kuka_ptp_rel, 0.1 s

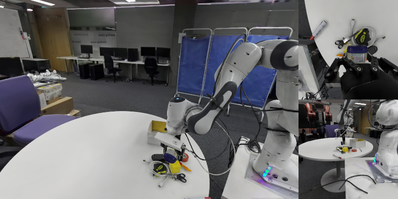R joints 34 17 1 -131 -2 149 122, 431 307 100, 0 -1 -100, 100 9 0, 71. Camera 147 882 681, 58 -73 -37, -77 -63 4

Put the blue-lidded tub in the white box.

PTP_REL {A1 -0.01, A2 0.14, A3 0.00, A4 0.08, A5 -0.01, A6 0.02, A7 0.00}
GRIP(31.0)
